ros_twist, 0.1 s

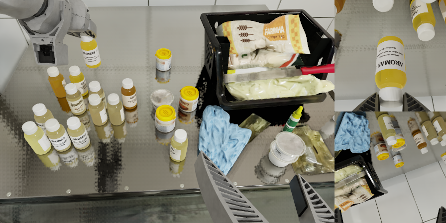R 363 -264 296, 92 1 -39, 11 95 30, 119. L 802 10 218, 74 -8 -67, 11 99 0, 29. Camera 246 -148 547, 65 -7 -75, -7 -100 4

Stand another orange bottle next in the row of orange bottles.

right_twist: {linear: {x: 0.000, y: 0.000, z: 0.000}, angular: {x: 0.00, y: 0.00, z: 0.00}}
right_gripper: {position: 0.119}
left_twist: {linear: {x: 0.034, y: 0.020, z: 0.004}, angular: {x: -0.04, y: -0.01, z: 0.08}}
left_gripper: {position: 0.016}
